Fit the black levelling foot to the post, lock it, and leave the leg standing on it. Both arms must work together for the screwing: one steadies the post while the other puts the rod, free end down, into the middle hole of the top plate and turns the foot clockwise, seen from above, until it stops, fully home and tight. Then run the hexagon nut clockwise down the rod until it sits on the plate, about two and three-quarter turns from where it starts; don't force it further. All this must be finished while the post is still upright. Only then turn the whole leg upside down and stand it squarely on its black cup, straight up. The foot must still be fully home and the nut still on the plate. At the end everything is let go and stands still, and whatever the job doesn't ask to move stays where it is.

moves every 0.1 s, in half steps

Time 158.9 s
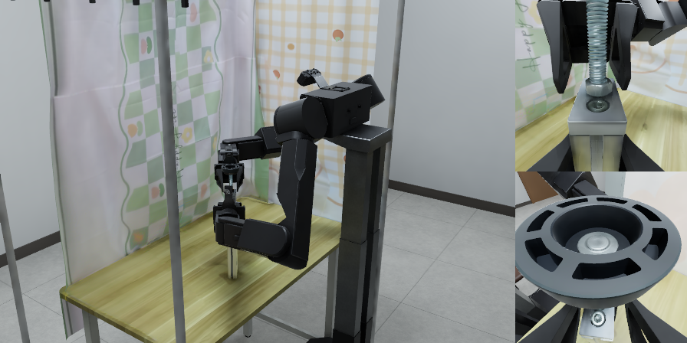C520 R477666657508538408400501492044e528642748 L477679661503500600600500497030e513658551

R505494489501490502500
R501498494
hold
hold
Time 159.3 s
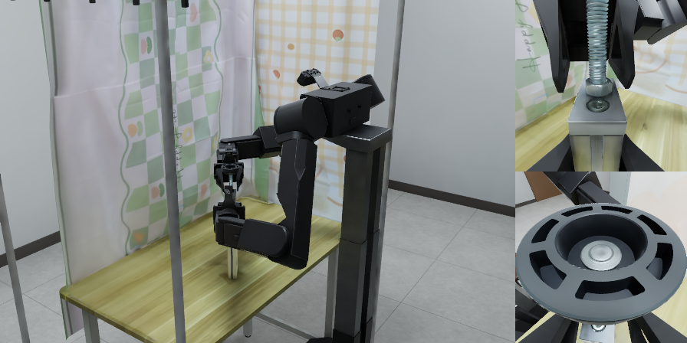C520 R477665657510539408401500489044e527641747 L477679661503500600600500497030e513658551

hold
hold
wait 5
R511492492497508502469
R524486485496514505469
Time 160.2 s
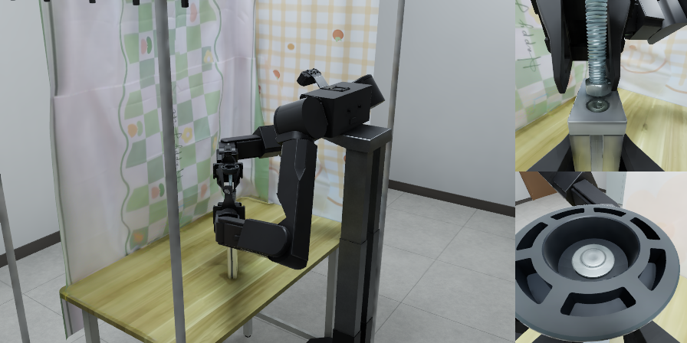C520 R477665656506541409400499493025e528641747 L477679661503500600600500497030e513658551

R534482485494522505481
R525484487490534500495
R524484485489536498495
R524484485489534498495
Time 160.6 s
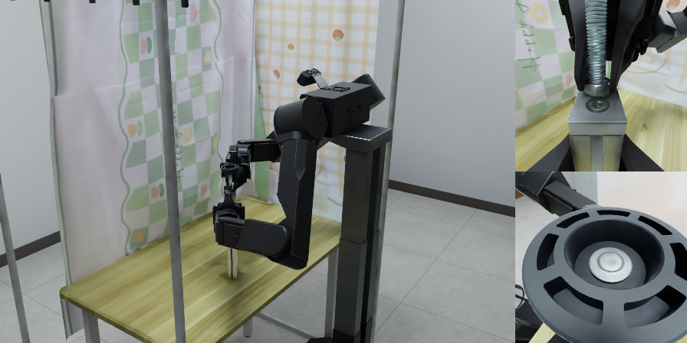C520 R477665656481540410402499520018e539650751 L477679661503500600600500497030e513658551

R519486486491534501505
R519488486491536501500
R518488487490536500500
R517488485492536499500
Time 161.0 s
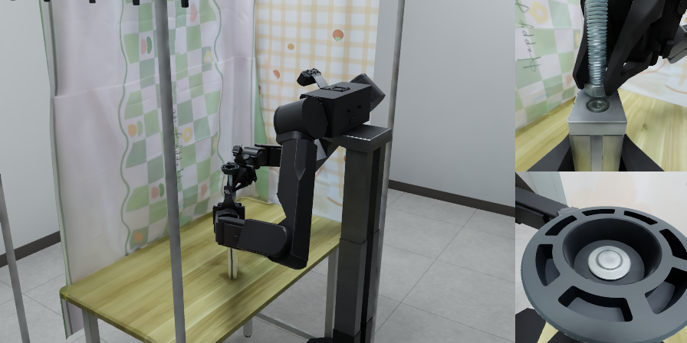C520 R476665656456540419412499547018e550660749 L477679661503500600600500497030e513658551

R515490487492536499500
R512492486492536499500
R511494487492536499500
R508496487492536499500e545562430
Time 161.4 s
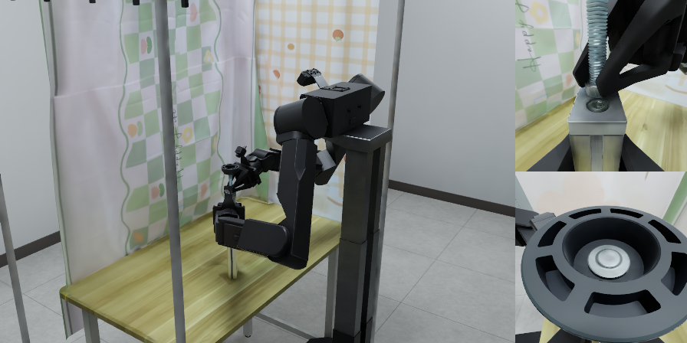C520 R475665656435539435429498570018e558670741 L477679661503500600600500497030e513658551

R508498487492538496500e545560423
R505498486490540497500
R503502488493538497500
R501504492495538496500
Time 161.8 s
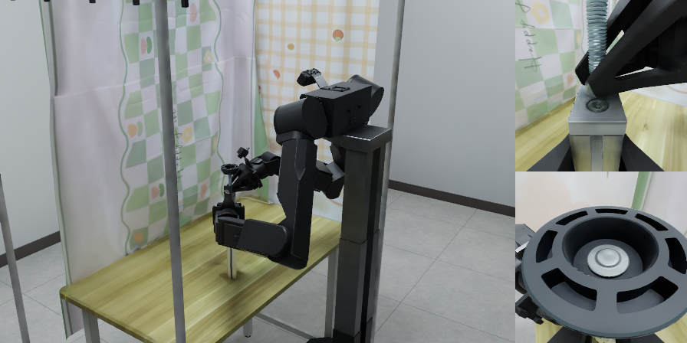C520 R475665657419539457453499588018e565679727 L476679661502500600600500498030e513658551

R501510492494538495500
R500512493494538495500 L504500502
R501514494496540495500 L506500501
R499516496499540496500 L506500501
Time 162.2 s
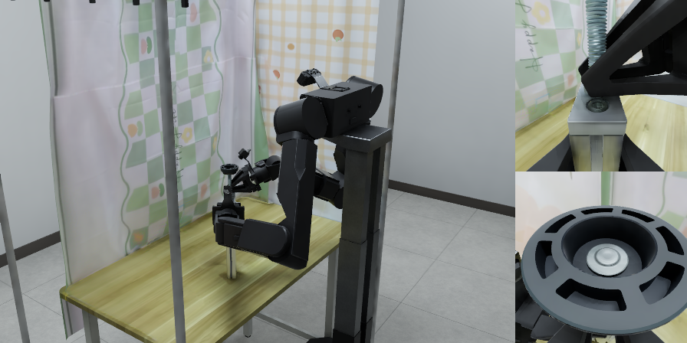C520 R474665658410539482481500598018e568684712 L476679661502500600600500498030e513658551

R500510497498534497527 L506500501
R498502501498530501527 L506500501
R501496504500508503519 L504500502
R508498497499484498500e493494545
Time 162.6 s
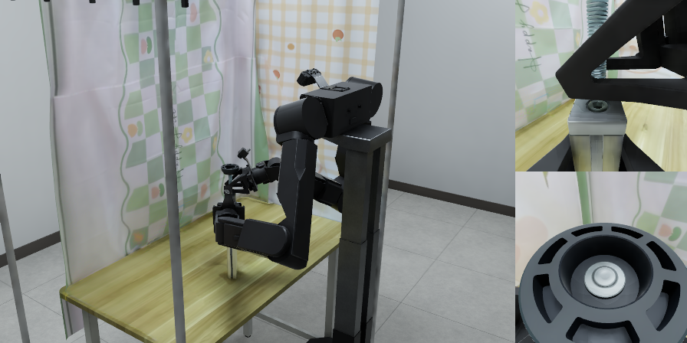C520 R473664658407537494493500600043e568684704 L477679661503500600600500497030e513658551

R509500509502470499500e486486589
R500490517505462504500
R501496514504462502500
R501502514503464500500
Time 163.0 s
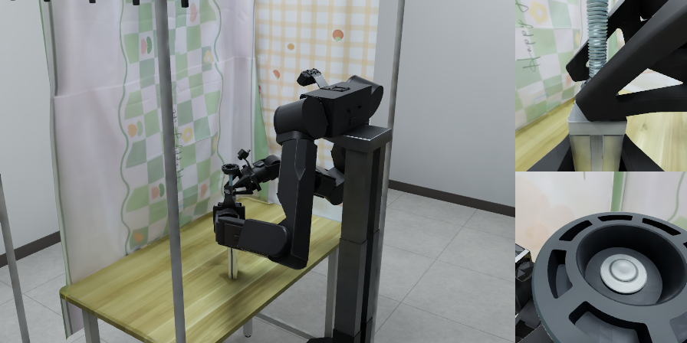C520 R474665655413538468465498594043e564680721 L477679661503500600600500497030e513658551

R497504520502466499500
R495504524503466498500
R492506523502466496500
R489508525502468496500
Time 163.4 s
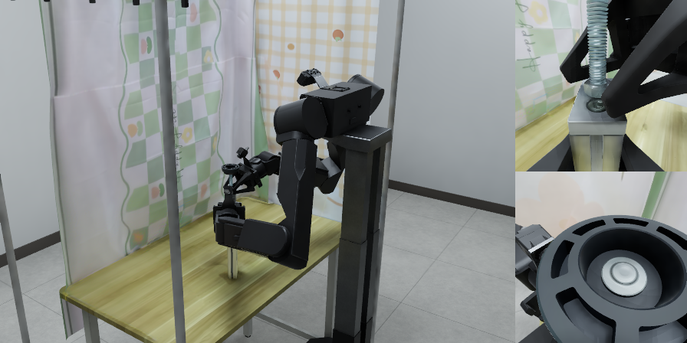C520 R475665655427539444439499579043e560673735 L477679661503500600600500497030e513658551

R487514527502468496500
R488514524502466496500
R486514528504468495500
R484514526504470495500
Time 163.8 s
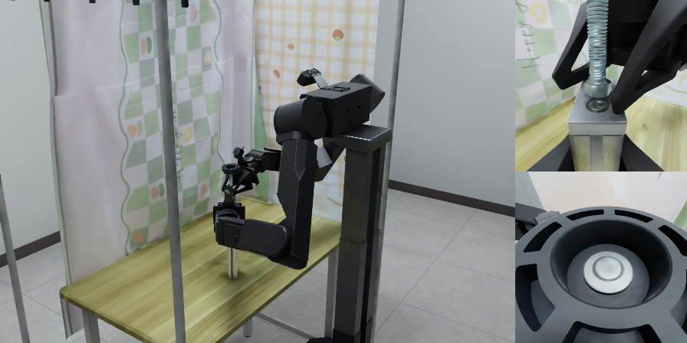C520 R475666655446540426419499559043e553664746 L477679661503500600600500497030e513658551

R488514524502468496500e467456534
R488514521501466494500
R487512519501468494500
R482512520501470494500
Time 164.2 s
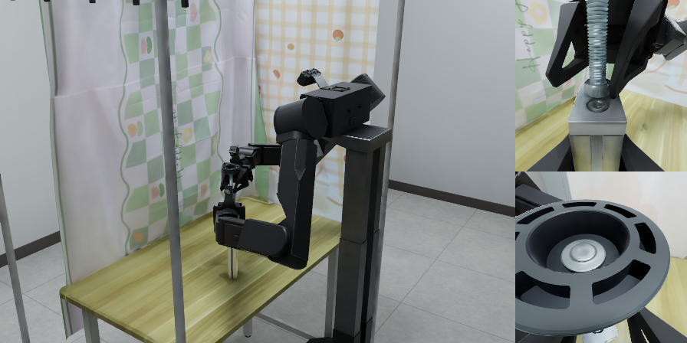C520 R474666658468539414406499534044e545654751 L477679661503500600600500497030e513658551

R488512511500466493500
R489512508501466494500
R492508506501466494500
R496506505501466494500
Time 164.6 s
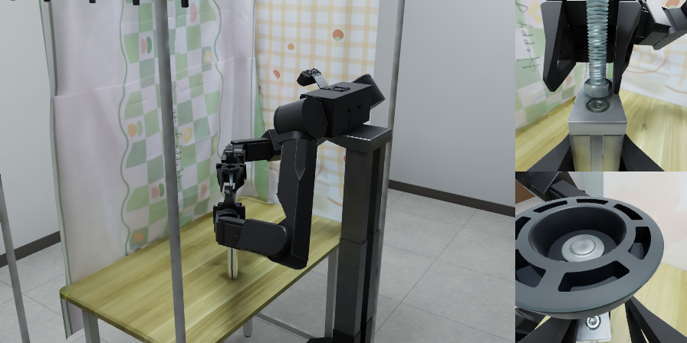C520 R475666657491539408400500510044e534646750 L477679661503500600600500497030e513658551

R498506504500476497500
R499504498499488498500
R508502497500490500500
R511498495500488500500
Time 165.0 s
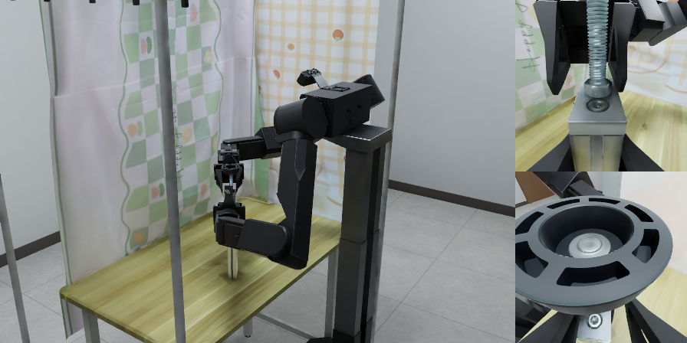C520 R476666657506539408400501494044e528642748 L477679661503500600600500497030e513658551

R510494493500486503500
R505496496498492501500
hold
hold
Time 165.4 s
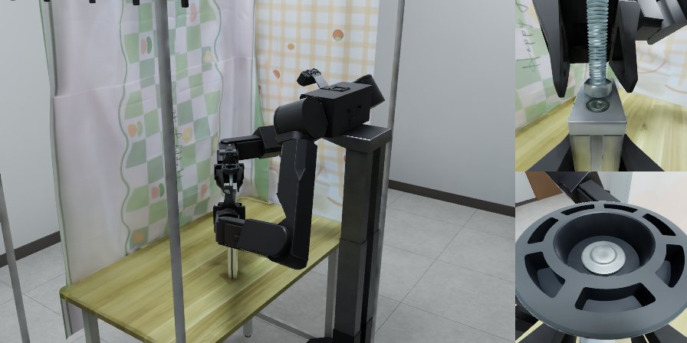C520 R478666656510539409401500489044e527641746 L477679661503500600600500497030e513658551

hold
hold
R511492495498508501469
R521484488496514505469
R532482486494522505481
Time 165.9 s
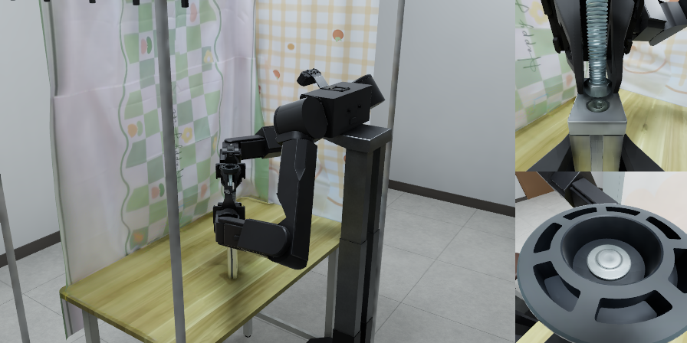C520 R477666656502541409400499498020e530643749 L477679661503500600600500497030e513658551

R524486482493532500493
R524482482490536500493
R523482484491534501493
R521484485491534501490
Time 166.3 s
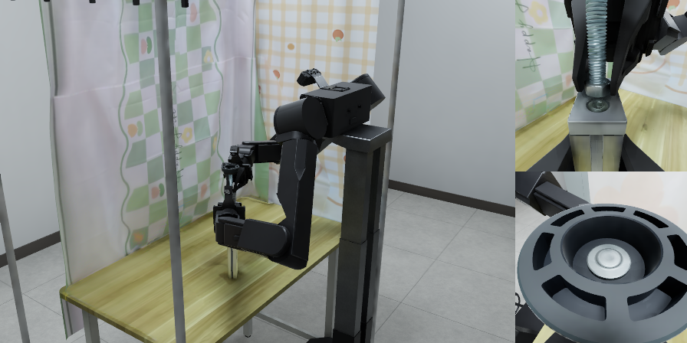C520 R477666656475540412404500527020e542652752 L477679661503500600600500497030e513658551

R518484484491534501490
R517486483491534501490
R515486484491534501490
R513488483493536500490
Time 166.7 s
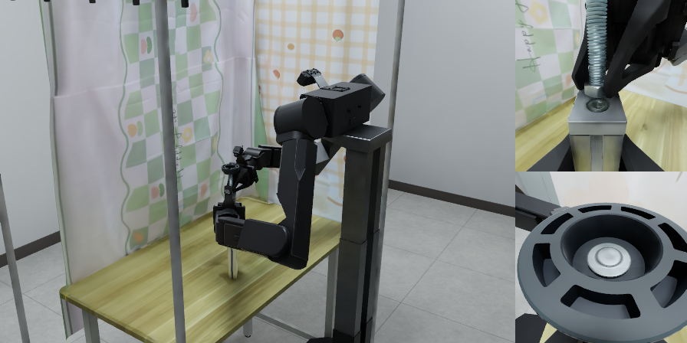C520 R476666656454540421413500550020e552661749 L477679661503500600600500497030e513658551

R511490485493536500490e552564445
R508492484493536500490e547564436
R507494485492538499490
R505494484492538499490
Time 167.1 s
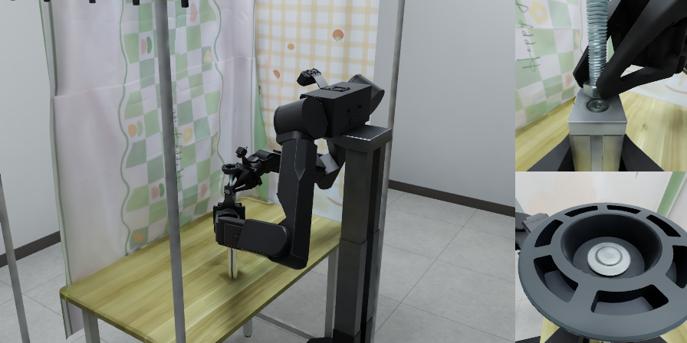C520 R476666657431540440434500575020e561673738 L477679661503500600600500497030e513658551

R505498484493538497490
R502500486493538497490
R499502488496538498490
R499506491496538498490
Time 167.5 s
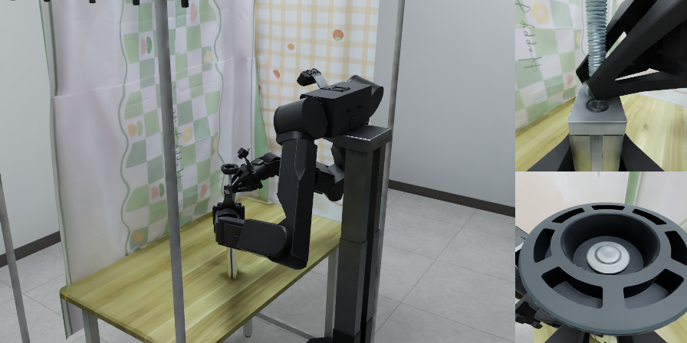C520 R475666657416539463459500591020e566680723 L477679661502500600600500498030e513658551

R499512491495538496490
R497512492496540495490 L504500499
R497514492499540496490 L504500499
R498510494499534498525 L504500499
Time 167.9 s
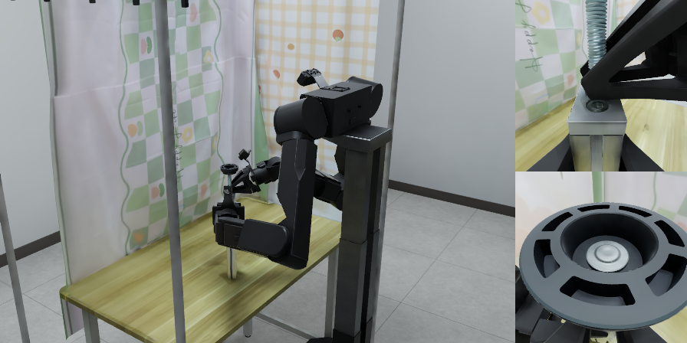C520 R474666658409539488487500599022e569684708 L476679661502500600600500498030e513658551

R501504494499528498525 L506500501
R512494496497516500519
R527488493494504499500
R544484500e518502514
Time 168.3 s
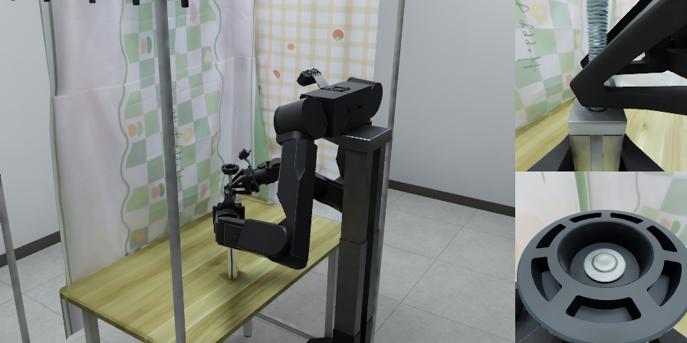C520 R475664658408539498498501600043e570685701 L477679661503500600600500497030e513658551

R552478504497500502500e524504522
R540486503
R533488508
R533494508
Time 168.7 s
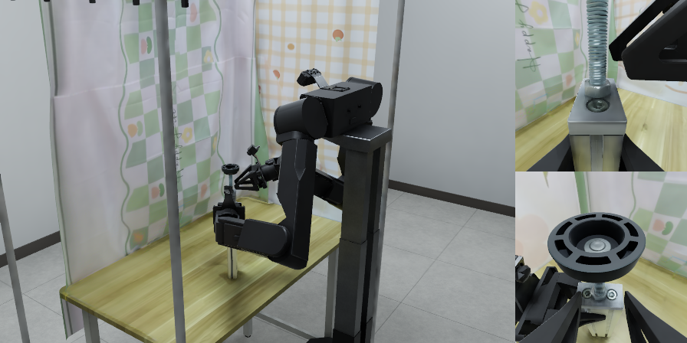C520 R481661660407537497497501600043e572686704 L477679661503500600600500497030e513658551

R536498509
R532500506
R528498504
R521500502e511500512
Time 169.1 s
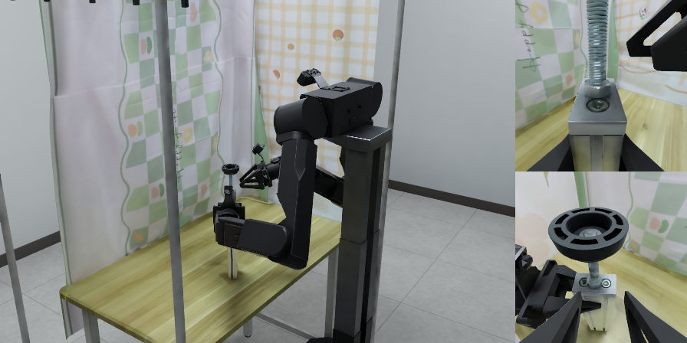C520 R485661661407538498498501600043e576686706 L477679661503500600600500497030e513658551

R520504503e509500513
R520506503502498499500
R519504509
R517502507502500499500
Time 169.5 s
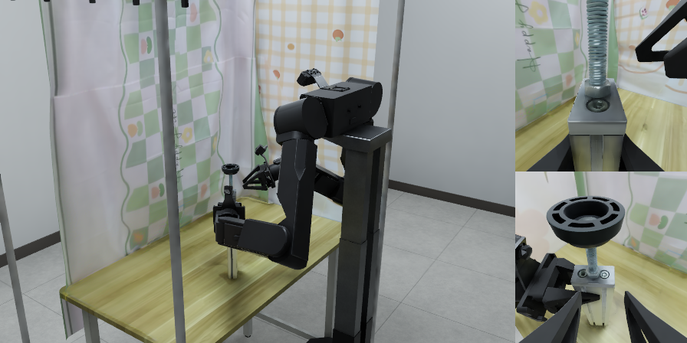C520 R488662662408539497497500600043e577686708 L477679661503500600600500497030e513658551

R515500504
R510500500
R510500500
R510500500
R508500501
